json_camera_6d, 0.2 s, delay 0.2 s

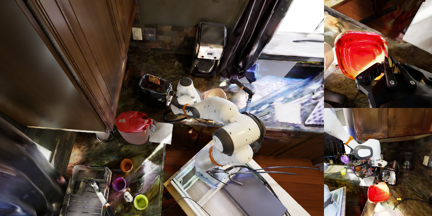R 132 9 1457, 0 46 89, -95 29 -14, 9. Camera 1392, 0 -45 -89
{"arm": {"position": [0.132, 0.009, 1.457], "rotation": [0.320, 0.842, -0.434, -0.947, 0.287, -0.142], "gripper": 0.009}}

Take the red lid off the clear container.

{"arm": {"position": [0.131, 0.038, 1.521], "rotation": [0.316, 0.847, -0.428, -0.949, 0.282, -0.142], "gripper": 0.000}}
